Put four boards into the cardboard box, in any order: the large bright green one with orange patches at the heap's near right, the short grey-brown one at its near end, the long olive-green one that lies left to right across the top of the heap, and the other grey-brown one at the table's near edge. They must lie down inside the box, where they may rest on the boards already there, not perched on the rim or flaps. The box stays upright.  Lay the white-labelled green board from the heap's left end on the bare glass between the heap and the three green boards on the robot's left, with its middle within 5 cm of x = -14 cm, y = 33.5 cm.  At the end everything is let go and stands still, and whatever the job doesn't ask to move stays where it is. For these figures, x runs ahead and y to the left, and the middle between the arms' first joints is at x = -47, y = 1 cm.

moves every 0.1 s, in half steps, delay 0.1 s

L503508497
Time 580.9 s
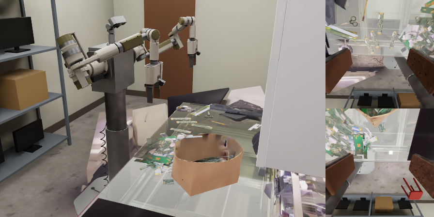C520 R491619601497600498468497405084 L555615778503600498470499405084

R499504498 L514534491504500499500
R499504498 L524570483506498500500
L527604475509498501500
L527634469509500501500
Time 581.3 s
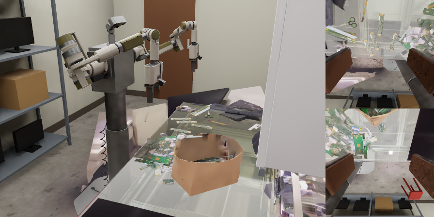C520 R491619601497600498468497405084 L558625775503600500471501404084

L521660465509502501500
L507680461509504501500
L489690457506508500500
L467694457504510501500
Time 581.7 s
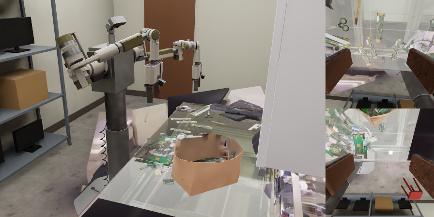C520 R491619601497600498468497405084 L563659767504600505471506405084

L448692457501512504500
L431680455498514505500
L417660460498512505500
L414636461496512506500
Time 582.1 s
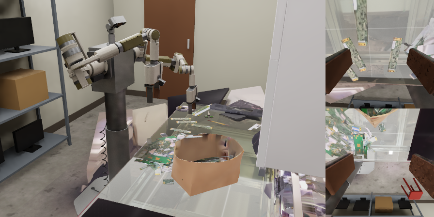C520 R491619601497600498468497405084 L552697758503600504464505407084

L420608467496510506500
L434578477495508504500
L458544485497506503500
L483516495
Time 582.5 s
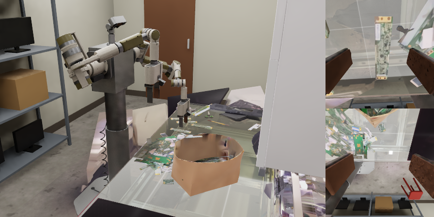C520 R491619601497600498468497405084 L538717752500600500458500409084

L497502497
hold
hold
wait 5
L496506501500500500462
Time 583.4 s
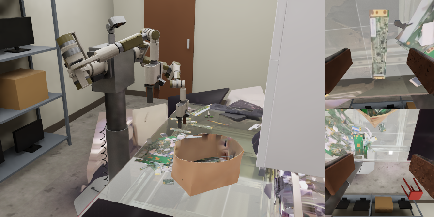C520 R491619601497600498468497405084 L536718751499600500457499409084

L495514504500500500462
L495516504500500500482
L494514502
L494512502
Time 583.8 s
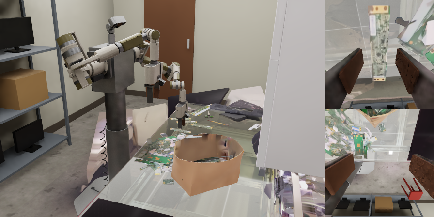C520 R491619601497600498468497405084 L535721752500600500457500410048

L495510504
L495510504
L496508501
L496508501
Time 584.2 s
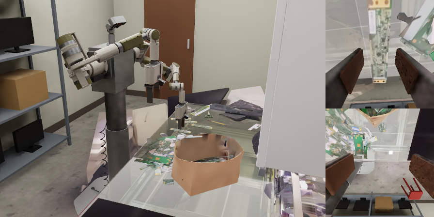C520 R491619601497600498468497405084 L535722752500600500457500410047

L496508501
L496506501
L498506501
L499506503
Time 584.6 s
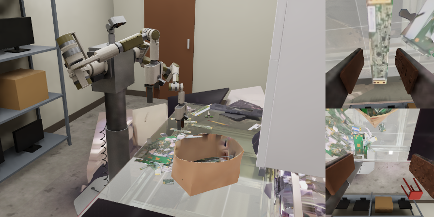C520 R491619601497600498468497405084 L534724752500600500457500410047

L499504503
L498504501
L498504501
L498504501
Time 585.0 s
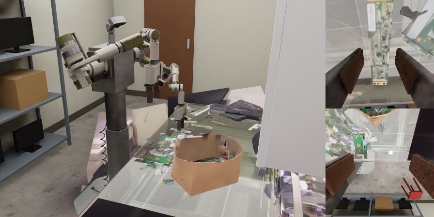C520 R491619601497600498468497405084 L534725753500600500457500410047

L498504501
L498504501
L498506501
L498506501
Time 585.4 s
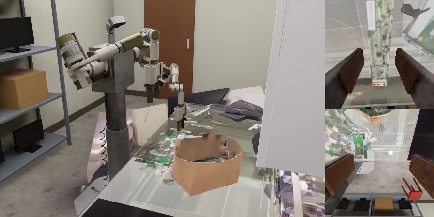C520 R491619601497600498468497405084 L533726753500600500457500410047

L498504501
L499502503
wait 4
L499504498
L497506499500502500500
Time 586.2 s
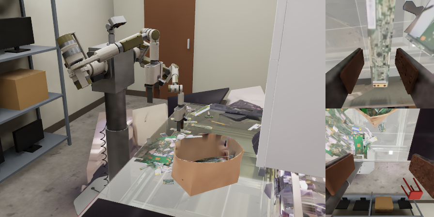C520 R491619601497600498468497405084 L533726753500600500457500410047

L498506501
L498506501
L500506500
L500504500
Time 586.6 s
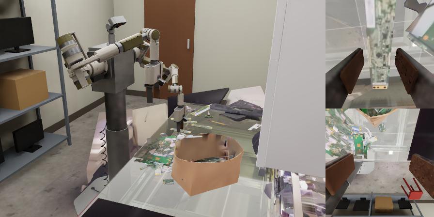C520 R491619601497600498468497405084 L533728753500600500457500410047

L500502500500500500473
L500502500500500500473
L500500500500500500487
L500500500500500500488
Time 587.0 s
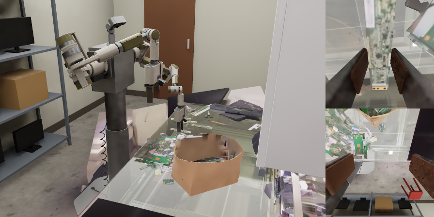C520 R491619601497600498468497405084 L533728753500600500457500410033

L500500500500500500488
L500488500
L500476500
L500470500
L502472499
L502472499
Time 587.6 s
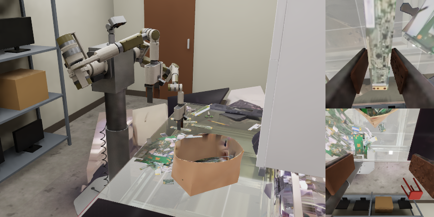C520 R491619601497600498468497405084 L533724753500600500457500410033

L502478499
L500490500
hold
hold
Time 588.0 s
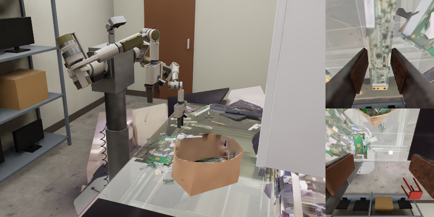C520 R491619601497600498468497405084 L533720753500600500457500410033

hold
L497506522
L488518572
L481524611
L482518598503496501490
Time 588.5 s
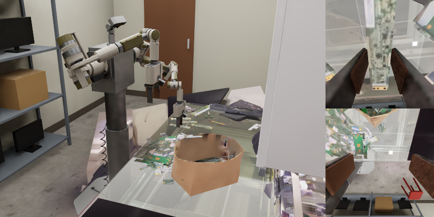C520 R491619601497600498468497405084 L531723765500600499457499410033

L490508548
L497502510
hold
hold
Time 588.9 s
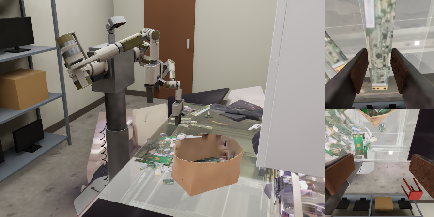C520 R491619601497600498468497405084 L530724771499600500458500409033

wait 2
L498506501
L496510501
L494512502
L494510502
L498508501
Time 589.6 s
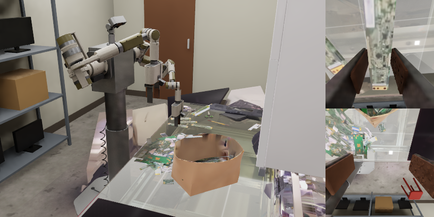C520 R491619601497600498468497405084 L529726771499600500458500409033

L500508500
L500506500
L498506501
L500504500500500500518
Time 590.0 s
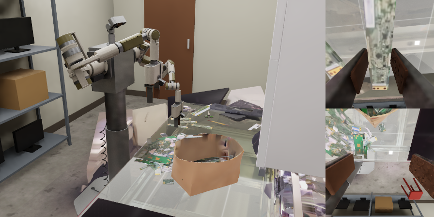C520 R491619601497600498468497405084 L529727772499600500458500409033

L500500500500500500518
L500500500500500500508
hold
hold
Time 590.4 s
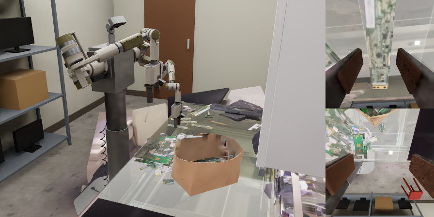C520 R491619601497600498468497405084 L529728772499600500458500409050

hold
L506488498
L509478497
L511478496
L506490498
hold
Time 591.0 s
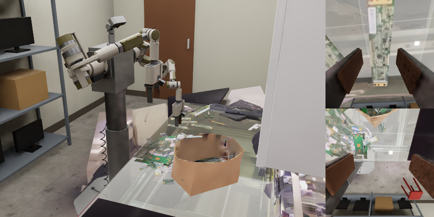C520 R491619601497600498468497405084 L530724771500600500458500409050

hold
hold
L510484498
L531442497
L551396494501500502500
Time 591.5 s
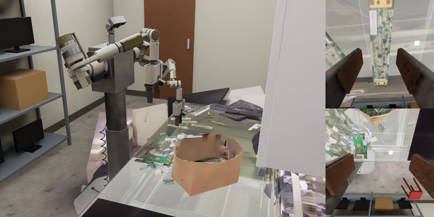C520 R491619601497600498468497405084 L532721771499600500458500409050

L555372493
L544376493
L526412495500500500500
L511462496
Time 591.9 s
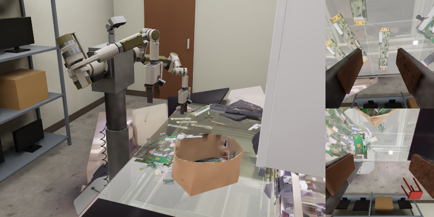C520 R491619601497600498468497405084 L541696770498600501458500409050

L503492497
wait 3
R503504501
R505512502498504501500
R510526505495510504500
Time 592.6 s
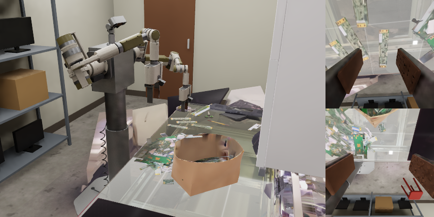C520 R491620601497600497467497406084 L541695769498600501458500409050

R517538507493512505500
R523552511491514505500
R525564516489518504500
R525576523487520505500
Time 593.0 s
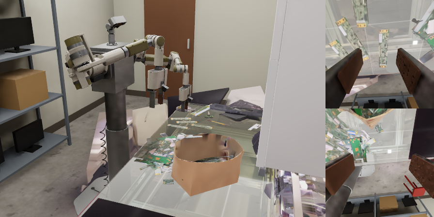C520 R495629602494599492457490410084 L541695769498600501458500409050

R527586528487522505500
R526596537486522503500
R523604547486522503500
R520612556487524500500
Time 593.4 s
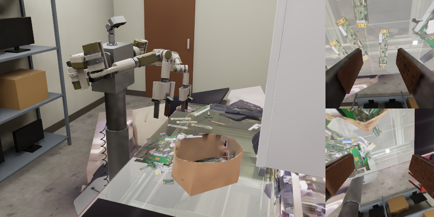C520 R501647608490598483442480421084 L541695769498600501458500409050

R516616567489524498500
R509620578490522497500
R502620589492522495500
R494620600494522494500
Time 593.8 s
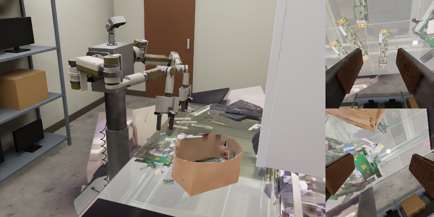C520 R505673624490597476426476437084 L541695769498600501458500409050

R484618610497522492500
R477612619501524491500
R470604628503524490500
R464594634505522490500
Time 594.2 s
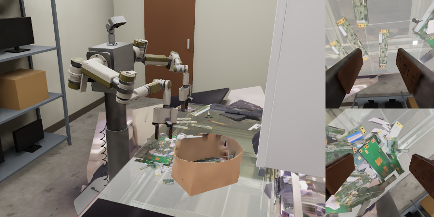C520 R503694645492597476415481451084 L541695769498600501458500409050

R456582637507522491500
R452570637512524491500
R451558635514524493500
R449546629512522493500
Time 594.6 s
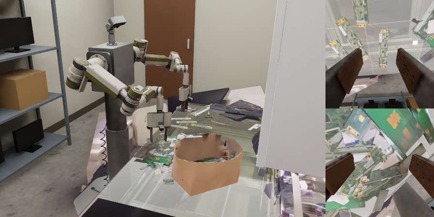C520 R493711676497599485405492469084 L541695769498600501458500409050

R450536620512522493500
R451526611513520495500
R457516599514518497500
R463510586512516498500
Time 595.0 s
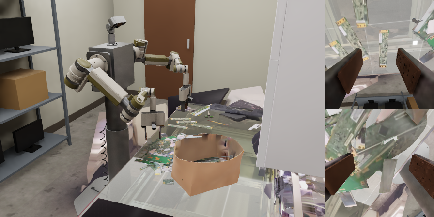C520 R485717696499600493401498483084 L541695769498600501458500409050

R471506566510512498500
R477502549506508500500
R489500527504506499500
R494500513
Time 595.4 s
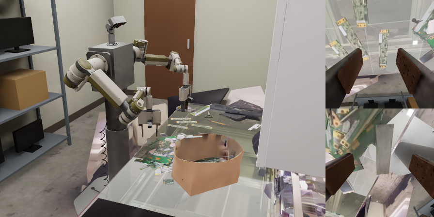C520 R480718709500600499400500491084 L541695769498600501458500409050

hold
hold
hold
hold
R501506502497500499460
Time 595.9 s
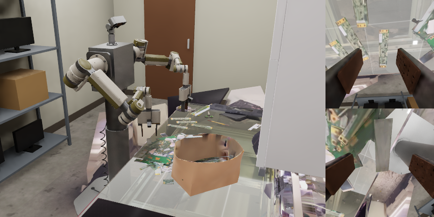C520 R480718710501600500400501492084 L541695769498600501458500409050

R499514503497500497460
R498516505497500497477
R498514505497498497493
R498510505497498497500
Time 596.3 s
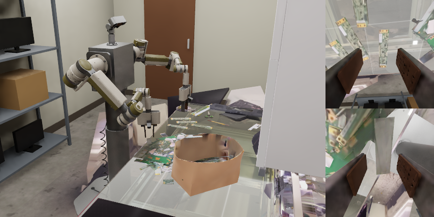C520 R480721710503600497400503492044 L541695769498600501458500409050

R495510504
R497510503497500499500
R499510503
R498508505497500499500
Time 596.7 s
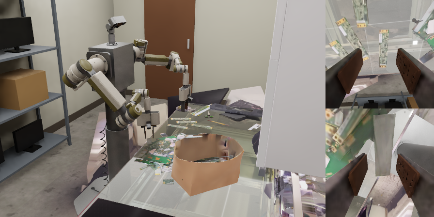C520 R480723711504600495400504492043 L541695769498600501458500409050

R497506503
R497506503499500498500
R500506500
R498506501497500499500
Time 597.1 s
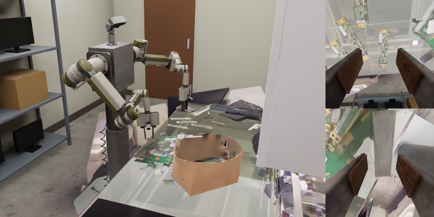C520 R480724711506600494400505492043 L541695769498600501458500409050

R498506501
R497504503
R499504503499498498500
R501504502
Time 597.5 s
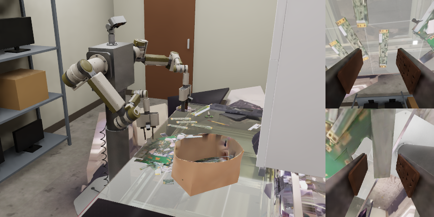C520 R480725711507600493401506491043 L541695769498600501458500409050

R498506501
R498506501497500499500
R499504503
R499504503
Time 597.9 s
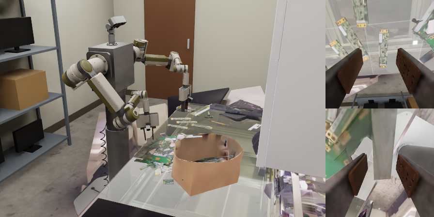C520 R479726712508599492401507491043 L541695769498600501458500409050

R499504503499500498500
R498504501
hold
hold
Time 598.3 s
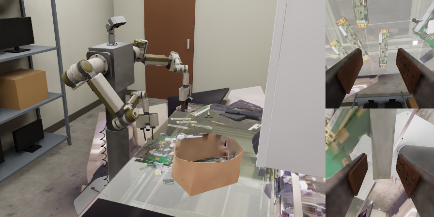C520 R479726712509599492401508491043 L541695769498600501458500409050

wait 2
R500502500
R500504500
R500506500
R500508500
R500508500
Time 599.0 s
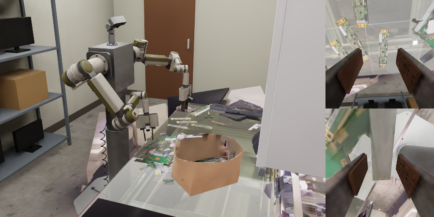C520 R479727712509599491401508491043 L541695769498600501458500409050

R500506500
R500502500500500500474
R500500500500500500474
R500500500500500500488
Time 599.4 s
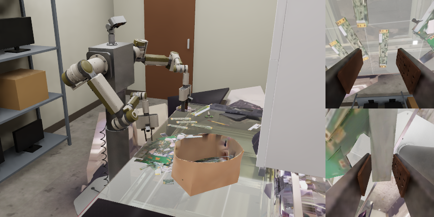C520 R479728712509599491401508491030 L541695769498600501458500409050

R500500500500500500488
R500500500500500500488
R500492500
R500482500
R509478497
R515476495
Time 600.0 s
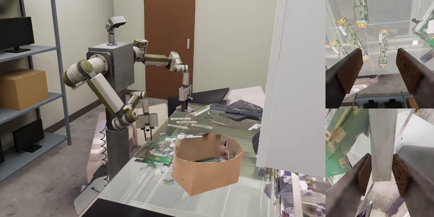C520 R479727712508599492401507491030 L541695769498600501458500409050

R519476493
R519478493
R517478494
R511486496
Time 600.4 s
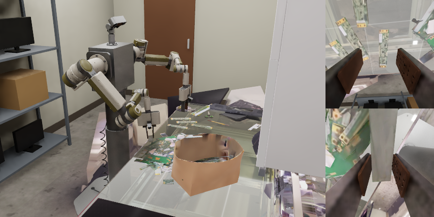C520 R482722711508599492401507491030 L541695769498600501458500409050

R504496499
hold
hold
R507500491498498501490
R526500467494498502490
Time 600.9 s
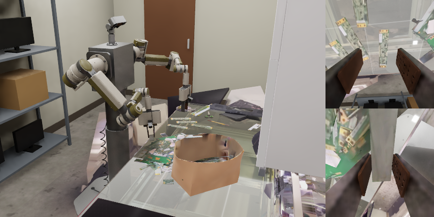C520 R483721710508599491401507491030 L541695769498600501458500409050

R552498432489498504490
R578490399485496505490
R599472375485498505490
R614446357488502507490
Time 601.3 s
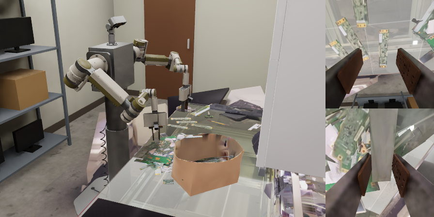C520 R494719695504599484401502487030 L541695769498600501458500409050

R624418349491506505490
R626388350494510502490
R620364361500512500490
R609344378506512498490
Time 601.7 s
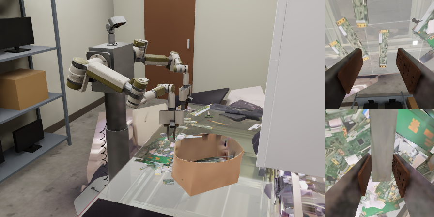C520 R518701666499598479400497491030 L541695769498600501458500409050

R595336398511512494490
R578340421512510491490
R559356440512508491490
R541386460512506491490
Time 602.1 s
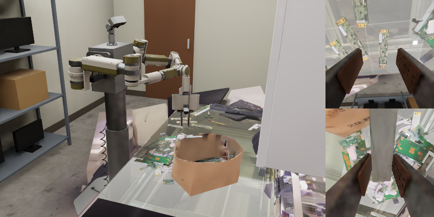C520 R537666645501599488400501498030 L541695769498600501458500409050

R524430479508504493490
R509472490
R501494497
hold
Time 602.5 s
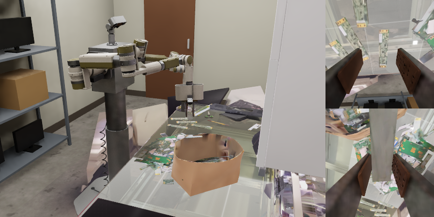C520 R540657642504600492400504501030 L541695769498600501458500409050

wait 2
R523512451504506499490
R561540333509524495490
R570564228509538490490
R537560255506534494490
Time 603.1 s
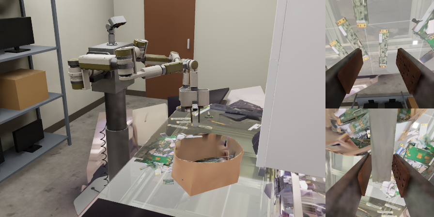C520 R549662621507600496401507510030 L541695769498600501458500409050

R505530383504518499490
R498506477
hold
hold
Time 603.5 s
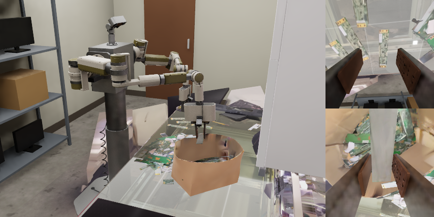C520 R551668597508600497403508522030 L541695769498600501458500409050

hold
R510546498
R523648494
R518726496
R498698501
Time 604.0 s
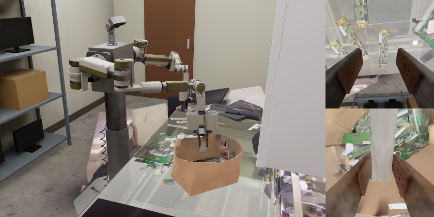C520 R556693596509600497403510522030 L541695769498600501458500409050

R491594503
R495520504
R500500500
hold
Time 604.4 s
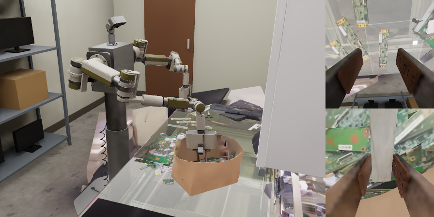C520 R554706597508600498403508522030 L541695769498600501458500409050

hold
R500504500
R499508498
R500508500
R500508500
R500506500
R500504500500500500522
